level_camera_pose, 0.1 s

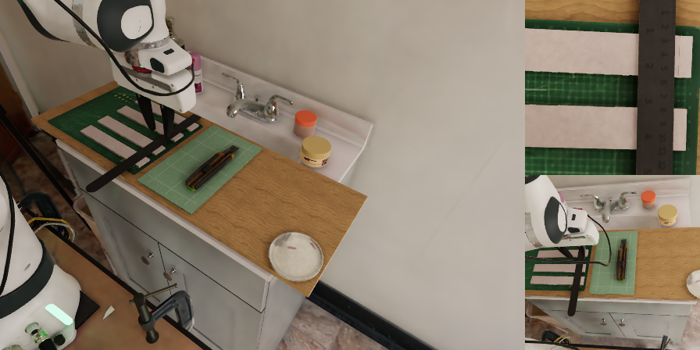R -200 474 623, 1 100 0, 85 -1 -53, 40. Camera 533, 5 70 72, 100 -7 0
R450618406501600500585499447040

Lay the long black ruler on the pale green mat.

R450624406500600500585500447039
